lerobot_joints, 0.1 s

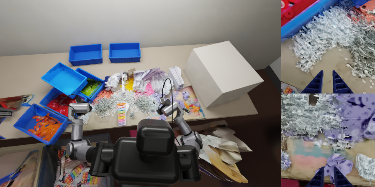R joints -34 -30 21 -107 -32 98 -67, 413 -163 102, 33 10 -94, 28 -96 0, 17. L joints -12 47 20 -99 37 97 62, 366 503 136, 29 19 -94, 54 -84 0, 17. Camera -49 38 1284, 48 0 -88, 4 -100 2
{"right_j1.pos": -34.2, "right_j2.pos": -29.7, "right_j3.pos": 21.3, "right_j4.pos": -107.5, "right_j5.pos": -32.2, "right_j6.pos": 98.1, "right_j7.pos": -67.3, "right_grip.pos": 16, "left_j1.pos": -12.2, "left_j2.pos": 46.9, "left_j3.pos": 19.7, "left_j4.pos": -98.7, "left_j5.pos": 37.2, "left_j6.pos": 96.7, "left_j7.pos": 62.1, "left_grip.pos": 16}

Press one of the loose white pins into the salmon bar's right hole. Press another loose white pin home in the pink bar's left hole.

{"right_j1.pos": -34.2, "right_j2.pos": -29.6, "right_j3.pos": 21.4, "right_j4.pos": -107.5, "right_j5.pos": -32.2, "right_j6.pos": 97.9, "right_j7.pos": -67.2, "right_grip.pos": 16, "left_j1.pos": -12.3, "left_j2.pos": 46.7, "left_j3.pos": 19.6, "left_j4.pos": -98.6, "left_j5.pos": 37.1, "left_j6.pos": 96.7, "left_j7.pos": 62.3, "left_grip.pos": 16}
